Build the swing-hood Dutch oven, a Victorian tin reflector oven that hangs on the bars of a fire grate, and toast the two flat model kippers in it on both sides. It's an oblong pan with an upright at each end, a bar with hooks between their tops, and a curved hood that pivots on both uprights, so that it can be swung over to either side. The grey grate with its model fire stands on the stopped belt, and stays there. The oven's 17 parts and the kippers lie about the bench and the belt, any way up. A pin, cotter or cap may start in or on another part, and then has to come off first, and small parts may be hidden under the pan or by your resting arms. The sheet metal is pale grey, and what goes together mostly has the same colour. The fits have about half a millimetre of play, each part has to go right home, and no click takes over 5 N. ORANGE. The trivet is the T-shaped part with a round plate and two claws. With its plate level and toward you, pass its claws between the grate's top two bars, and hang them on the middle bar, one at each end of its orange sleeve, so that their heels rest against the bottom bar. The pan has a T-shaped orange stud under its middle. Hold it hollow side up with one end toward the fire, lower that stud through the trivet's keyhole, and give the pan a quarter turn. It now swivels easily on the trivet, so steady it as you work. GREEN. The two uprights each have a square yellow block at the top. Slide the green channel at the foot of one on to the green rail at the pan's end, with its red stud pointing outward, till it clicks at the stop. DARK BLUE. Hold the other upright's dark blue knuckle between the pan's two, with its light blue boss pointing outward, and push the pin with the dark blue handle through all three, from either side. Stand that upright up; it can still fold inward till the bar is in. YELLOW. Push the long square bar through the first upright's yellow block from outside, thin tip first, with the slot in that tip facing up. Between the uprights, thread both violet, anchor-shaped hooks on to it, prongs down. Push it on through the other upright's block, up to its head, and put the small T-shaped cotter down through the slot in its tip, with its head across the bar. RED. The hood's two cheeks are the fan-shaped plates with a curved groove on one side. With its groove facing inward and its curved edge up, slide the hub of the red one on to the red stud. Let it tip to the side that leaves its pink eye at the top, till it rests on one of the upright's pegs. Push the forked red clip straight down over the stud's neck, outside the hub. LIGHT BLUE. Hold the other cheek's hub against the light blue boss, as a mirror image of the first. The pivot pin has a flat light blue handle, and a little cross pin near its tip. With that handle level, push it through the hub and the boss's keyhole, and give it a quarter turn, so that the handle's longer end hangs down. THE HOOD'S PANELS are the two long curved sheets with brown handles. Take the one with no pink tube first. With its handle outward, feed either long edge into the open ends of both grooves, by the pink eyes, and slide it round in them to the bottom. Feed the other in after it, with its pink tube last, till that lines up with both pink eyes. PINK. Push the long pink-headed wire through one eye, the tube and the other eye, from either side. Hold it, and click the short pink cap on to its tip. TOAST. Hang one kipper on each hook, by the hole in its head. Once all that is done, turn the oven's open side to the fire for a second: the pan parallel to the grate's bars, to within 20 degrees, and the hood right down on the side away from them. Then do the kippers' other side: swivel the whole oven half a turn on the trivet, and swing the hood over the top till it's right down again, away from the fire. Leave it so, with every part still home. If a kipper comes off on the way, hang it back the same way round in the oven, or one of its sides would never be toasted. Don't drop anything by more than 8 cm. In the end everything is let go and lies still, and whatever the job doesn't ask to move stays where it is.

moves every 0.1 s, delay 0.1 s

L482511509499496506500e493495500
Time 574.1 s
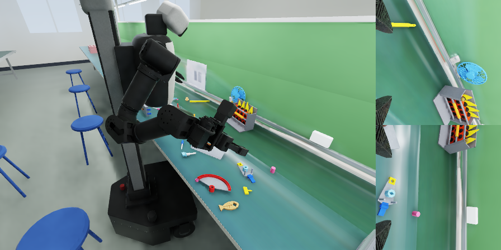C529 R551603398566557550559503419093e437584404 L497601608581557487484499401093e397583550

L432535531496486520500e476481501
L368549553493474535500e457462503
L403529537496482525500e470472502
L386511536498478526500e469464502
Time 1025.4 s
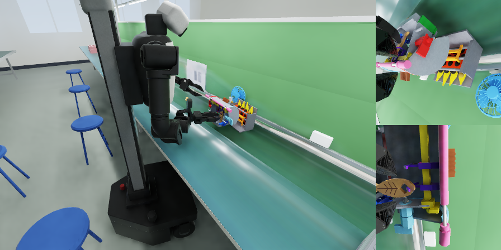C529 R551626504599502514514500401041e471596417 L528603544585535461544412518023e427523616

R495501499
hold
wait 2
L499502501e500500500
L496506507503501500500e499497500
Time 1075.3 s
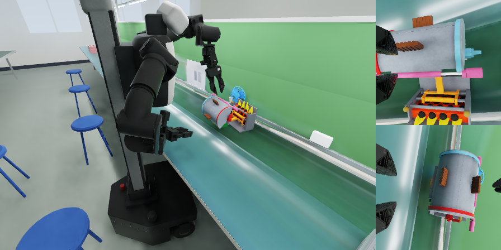C529 R504631468573529562566493425041e460557365 L551591514531595493591473531028e504503580

L510493505495502501500e490491511
L510493505495502501500e489487510
L510494508498502501500
L510496508497501501500
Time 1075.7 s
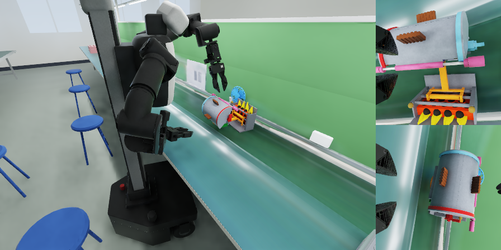C529 R504631468573529562566493425041e460557365 L555589515528595485593477529028e500502585

L511495506496502501500
L512495508496502502500
L512495508496501502500
L512495508496501501500
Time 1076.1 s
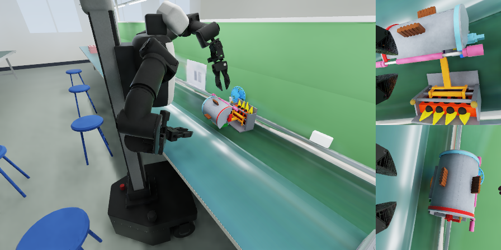C529 R504631468573529562566493425041e460557365 L560587518525595479594481527028e498501588

L512495508496502501500
L512495508497502501500
L508497506
L508497505497501501500
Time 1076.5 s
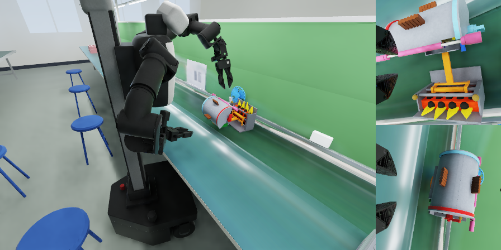C529 R504631468573529562566493425041e460557365 L564585521523594474595483525028e496501591

L510496506496502502500
L513496510496501501500
L512497507496501501500
L511497507496501501500
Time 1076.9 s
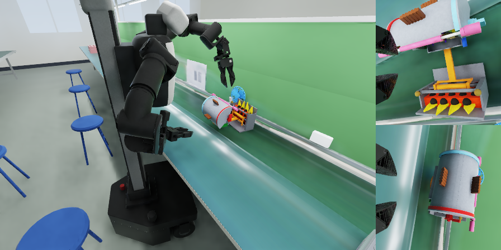C529 R504631468573529562566493425041e460557365 L568583523521593469596486523028e495502592

L510498506497501501500
L509498506497501502500
L507498504
L507499505498501501500
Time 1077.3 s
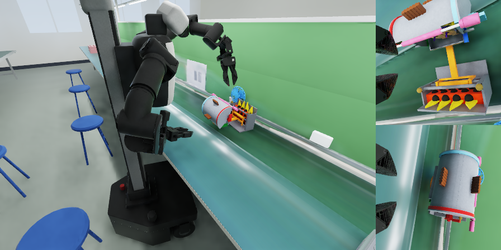C529 R504631468573529562566493425041e460557365 L572582525519591464597489522028e494503593

L505499503497502501500
L505500504
L505499504498500501500
L505499502498501501500
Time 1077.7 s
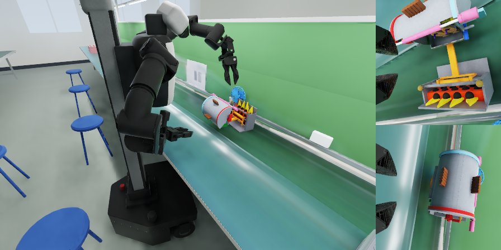C529 R504631468573529562566493425041e460557365 L574581526517590461597490520028e494504593

L505500503
L504500502498501501500
L503499501
L503500502
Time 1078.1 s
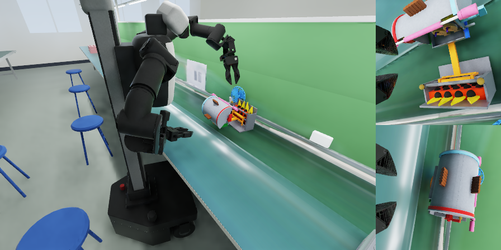C529 R504631468573529562566493425041e460557365 L576581527516590458598492519028e494504593

L503500501499501500500
L503500501
L503500502498501501500
L503499501
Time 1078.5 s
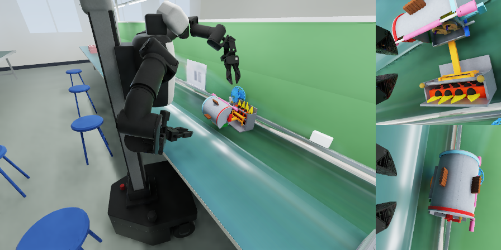C529 R504631468573529562566493425041e460557365 L577580528515589457598492518028e495505593

L503500502498501501500
L503500501
L503501502498501501500
L503500501
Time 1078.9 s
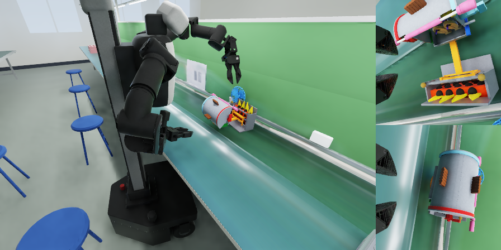C529 R504631468573529562566493425041e460557365 L578580529513588454598494517028e495506593

L503500501499500501500
hold
hold
hold
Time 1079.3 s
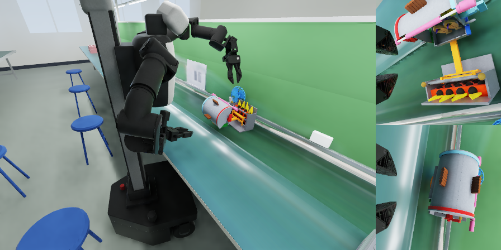C529 R504631468573529562566493425040e460557365 L579580529513588453598495517028e496507593

hold
hold
hold
hold
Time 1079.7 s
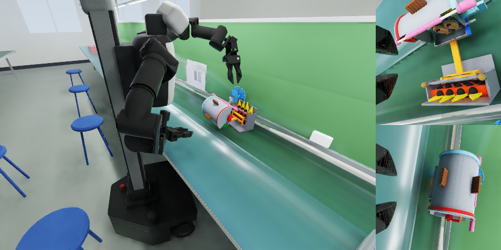C529 R504631468573529562566493425040e460557365 L579580529512588453599495517028e496507593

hold
hold
hold
hold
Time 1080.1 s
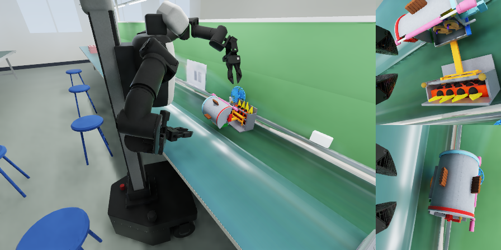C529 R504631468573529562566493425040e460557365 L579580529512588453599495517028e496507593

hold
hold
hold
hold
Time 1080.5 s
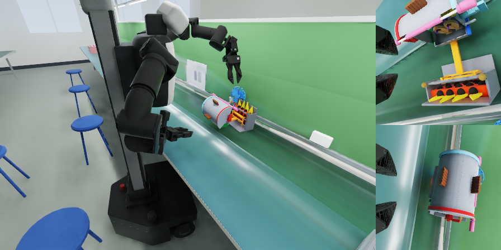C529 R504631468573529562566493425040e460557365 L579580529512588453599495516028e496507592

done
